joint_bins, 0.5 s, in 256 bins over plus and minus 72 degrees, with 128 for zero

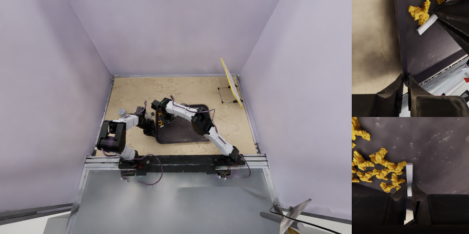R joints 55 146 130 -75 7 112, 275 111 17, 6 -9 -99, -84 -54 0, 8. L joints -10 89 37 -31 30 -14, 187 176 23, 1 -52 -85, 3 -85 52, 8. Camera -153 43 962, 45 -1 -89, -3 -100 0

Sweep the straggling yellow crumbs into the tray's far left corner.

128 120 128 130 124 124 0 128 128 128 128 128 128 0
